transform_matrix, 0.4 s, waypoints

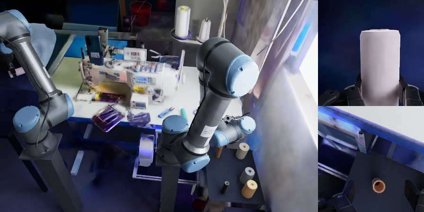R 107 -603 131, 35 13 -93, 34 -94 0, 69. L 559 720 179, -2 2 -100, -79 -61 0, 45. Camera -722 -267 1242, 70 1 -71, 4 -100 2
right matrix: 0.871 0.344 0.350 0.107 0.319 -0.939 0.129 -0.603 0.373 -0.001 -0.928 0.131; gripper: 0.069
left matrix: 0.614 -0.789 -0.019 0.559 -0.789 -0.614 0.019 0.720 -0.027 0.004 -1.000 0.179; gripper: 0.045

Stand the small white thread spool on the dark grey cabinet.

right matrix: 0.872 0.344 0.349 0.107 0.319 -0.939 0.128 -0.602 0.372 0.000 -0.928 0.131
left matrix: 0.459 -0.879 0.126 0.640 -0.886 -0.464 -0.007 0.559 0.064 -0.108 -0.992 0.317; gripper: 0.004
